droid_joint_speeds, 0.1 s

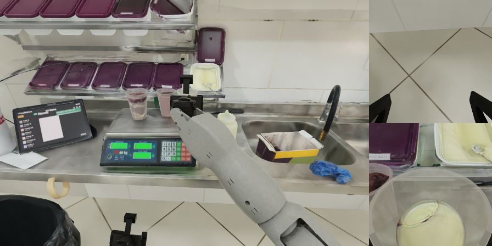R joints -53 -3 40 83 -54 -40 -59, 812 51 190, 96 -5 -27, -5 -100 0, 70. L joints -7 8 0 -96 1 40 1, 586 275 -304, 77 4 -64, -3 -99 -10, 89. Torso joints -520. Base. Camera 151 59 466, 88 0 -48, 1 -100 0

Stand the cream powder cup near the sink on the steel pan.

[0.12, 0.18, -0.19, -0.07, 0.38, -0.03, 0.04, 0.27, 0.00, 0.00, 0.00, 0.00, 0.00, 0.00, 0.00, 0.01, 0.000, 0.000, 0.000, 0.00]
